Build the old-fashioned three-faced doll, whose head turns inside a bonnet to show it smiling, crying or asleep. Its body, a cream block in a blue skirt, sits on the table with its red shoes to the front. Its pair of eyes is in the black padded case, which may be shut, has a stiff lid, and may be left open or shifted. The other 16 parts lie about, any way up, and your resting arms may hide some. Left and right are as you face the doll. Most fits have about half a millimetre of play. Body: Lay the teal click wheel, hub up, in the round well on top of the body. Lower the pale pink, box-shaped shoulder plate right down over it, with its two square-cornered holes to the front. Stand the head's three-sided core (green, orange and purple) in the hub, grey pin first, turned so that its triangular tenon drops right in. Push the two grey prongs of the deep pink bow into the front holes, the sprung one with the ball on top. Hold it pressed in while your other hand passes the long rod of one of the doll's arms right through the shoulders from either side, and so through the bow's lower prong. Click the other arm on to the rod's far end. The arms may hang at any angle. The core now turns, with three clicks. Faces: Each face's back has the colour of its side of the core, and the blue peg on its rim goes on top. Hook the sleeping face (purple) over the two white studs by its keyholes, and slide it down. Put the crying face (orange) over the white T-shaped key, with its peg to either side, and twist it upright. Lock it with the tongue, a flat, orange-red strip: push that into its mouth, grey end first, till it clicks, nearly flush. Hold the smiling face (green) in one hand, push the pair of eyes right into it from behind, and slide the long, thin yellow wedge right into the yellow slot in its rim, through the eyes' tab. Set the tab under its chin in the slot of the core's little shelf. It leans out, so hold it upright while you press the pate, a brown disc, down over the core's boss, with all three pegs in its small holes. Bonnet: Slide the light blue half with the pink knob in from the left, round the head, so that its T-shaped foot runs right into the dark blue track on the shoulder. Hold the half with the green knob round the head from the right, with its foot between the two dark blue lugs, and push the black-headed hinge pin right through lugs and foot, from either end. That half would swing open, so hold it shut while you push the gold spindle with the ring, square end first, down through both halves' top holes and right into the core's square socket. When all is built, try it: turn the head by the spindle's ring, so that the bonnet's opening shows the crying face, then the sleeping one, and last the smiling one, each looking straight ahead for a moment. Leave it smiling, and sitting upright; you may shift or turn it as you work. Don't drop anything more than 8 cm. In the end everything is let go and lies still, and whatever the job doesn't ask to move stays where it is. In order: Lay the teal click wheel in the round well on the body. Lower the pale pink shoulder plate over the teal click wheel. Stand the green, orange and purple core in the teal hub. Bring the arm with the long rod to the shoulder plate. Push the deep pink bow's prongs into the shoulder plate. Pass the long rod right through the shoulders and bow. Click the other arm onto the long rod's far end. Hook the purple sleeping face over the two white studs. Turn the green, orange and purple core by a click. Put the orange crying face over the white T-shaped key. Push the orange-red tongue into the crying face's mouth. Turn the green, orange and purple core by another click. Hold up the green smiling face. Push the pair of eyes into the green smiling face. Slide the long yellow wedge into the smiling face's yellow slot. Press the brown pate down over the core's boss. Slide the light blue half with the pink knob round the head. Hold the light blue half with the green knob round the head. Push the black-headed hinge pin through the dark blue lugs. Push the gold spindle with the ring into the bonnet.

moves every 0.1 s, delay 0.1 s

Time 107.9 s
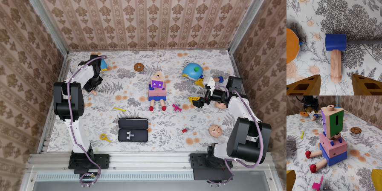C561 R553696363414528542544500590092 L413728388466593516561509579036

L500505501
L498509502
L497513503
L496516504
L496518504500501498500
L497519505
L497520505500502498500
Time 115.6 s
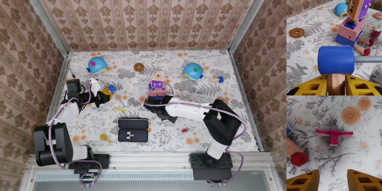C561 R531727347532586540582496443033 L451703365580538547554487417018

R510495506517505488500 L513474496516511496490
R510495506519504488500 L511476497513509497490
R509497505520503487500 L510478497511508497490
R509498504518502488500 L509479497510507497490
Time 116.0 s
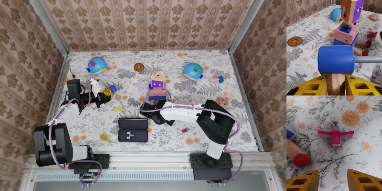C561 R529728347539578550579499439033 L453701365583533545549494413018

R510496505514501490500 L509480498509506497490
R511494507511501492500 L509480498508506497490
R510493507509501493500 L507483498507505498490
R510494506508500493500 L504488499505503498490
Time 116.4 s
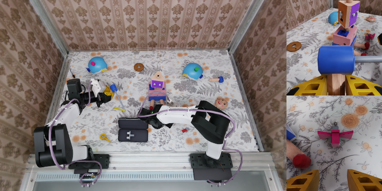C561 R529729346542572555579501438033 L455699364585529543546498411018

R510494506507500493500 L502492501503501499490
R510495505506500493500 L500495502
R508495505505500493500 L500498501
R507496503504499494500 L499499501
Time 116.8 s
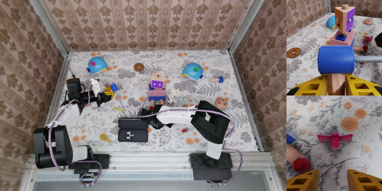C561 R530729347543570557578502438033 L456696364587527542544501410018

R506496502503499496500
R504497500501499497500
R502497500
R501498499
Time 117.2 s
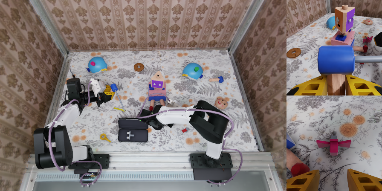C561 R532728348546566560579501438033 L456696364587527542544501410018

R500498499
R500498499
hold
hold
